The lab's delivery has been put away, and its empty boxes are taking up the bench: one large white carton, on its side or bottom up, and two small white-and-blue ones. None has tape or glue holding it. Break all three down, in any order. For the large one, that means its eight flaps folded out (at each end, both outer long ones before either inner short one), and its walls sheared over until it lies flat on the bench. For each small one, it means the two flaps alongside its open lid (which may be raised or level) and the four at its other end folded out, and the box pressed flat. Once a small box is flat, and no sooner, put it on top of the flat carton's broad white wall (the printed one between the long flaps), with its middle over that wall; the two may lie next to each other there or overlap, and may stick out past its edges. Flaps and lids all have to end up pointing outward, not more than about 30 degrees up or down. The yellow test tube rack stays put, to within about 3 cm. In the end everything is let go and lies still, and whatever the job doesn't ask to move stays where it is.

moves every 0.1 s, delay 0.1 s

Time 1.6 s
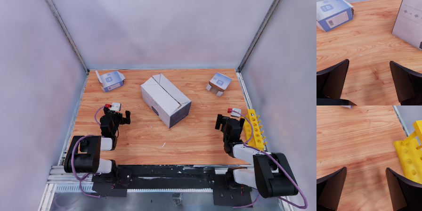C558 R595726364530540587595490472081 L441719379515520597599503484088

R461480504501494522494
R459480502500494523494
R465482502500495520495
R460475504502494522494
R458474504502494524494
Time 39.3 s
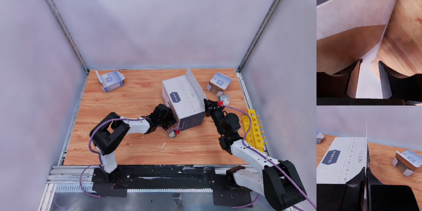C558 R556683375471491595596500529003 L511728379556566550437573474040

R502501500 L505503502
L505503502
L505503502
L504502501
L504503501
L504503501
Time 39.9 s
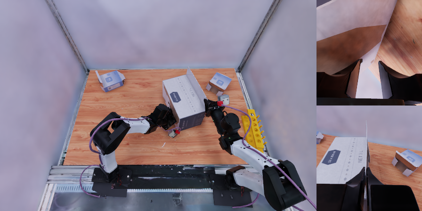C558 R556683375472491595596500529003 L511728379556566551437574474040

L504502501
L504502501
L504502501
L504502501
L504503501
L504502501
L503502504
L503502507
L505505507500501501500
L506507506500502502500
L506508503499502503500
R498501499 L503509501499502504500
R497501499 L498510499498501506500
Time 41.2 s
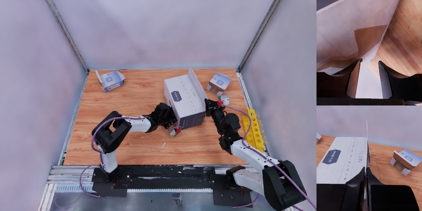C558 R557683376474491596597500526003 L512728381556565551437574475040

R496501499 L494510497497501507500
R496501499 L489509495497501509500
R496501499499497500499 L485509494496501509500
R496501499499497500499 L484509493496501509500
R496501499499497500499 L482509491496501510500
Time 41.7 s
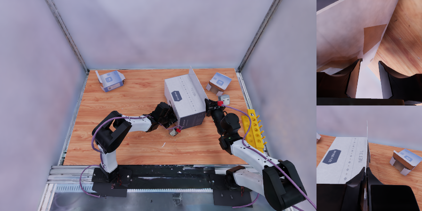C558 R557683376474491596597500526003 L512728381555567551436572475040

R496500499 L480508489495501511500
R497499499 L478508489495501511500
R498499500 L477507489495500511500
L478507491496500511500
L480507492496500510500
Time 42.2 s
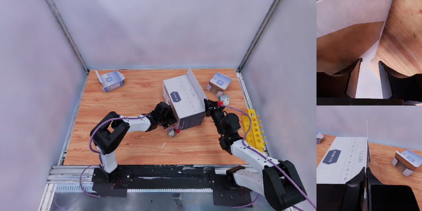C558 R556683375471491595596500529003 L510728380552570549432569474040

R502499501 L482507493497500509500
R503499501 L483507494497499508500
R503499501 L483507495497499507500
R503499501 L484507495497499507500
R503499501 L485508495497499506500
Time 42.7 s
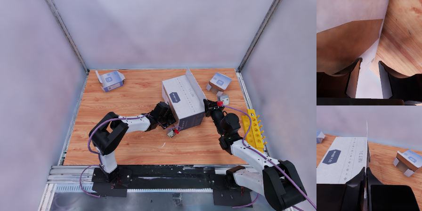C558 R555683375470491595595501530003 L509728379551572548430567475040

R504499502 L487508496497499506500
R505499502501503499499 L489508497498498504500
R505499502501503499499 L492508497498499503500
R505499502501503499499 L494508497498499502500
R505499502501503499499 L495508497
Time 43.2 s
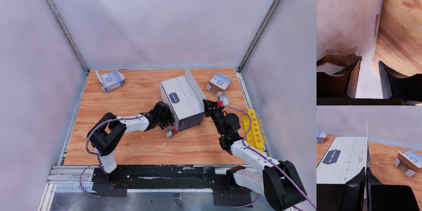C558 R555683375469491595595501531003 L507728379549574547428564474040

R505499502501503499499 L495508497
R505499502 L495507497
R505499502 L495507497
R504499502 L496507498
R504499502 L497507498
R504500502 L498507498
R503500502 L498506498
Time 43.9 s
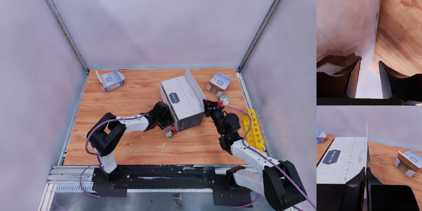C558 R555683375469491595595501531003 L507728378549574547428564474040

R503500502 L498506498
R503501501 L498506498
R503501501 L498506498
R503500501 L498506498
R503500501 L498506498
R503500501 L498506498
R503500501 L498506498
R503500501 L498506498
R503500501 L498506498
